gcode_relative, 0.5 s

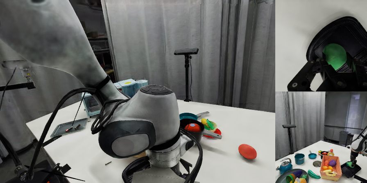R 386 -319 42, 1 1 -100, -44 90 1, 50. Camera 174 -476 471, 67 67 -31, 66 -73 -15

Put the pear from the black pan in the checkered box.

G91 G1 X0.5 Y0.6 Z2.1 A0.0 B0.1 C-0.1 S9.0
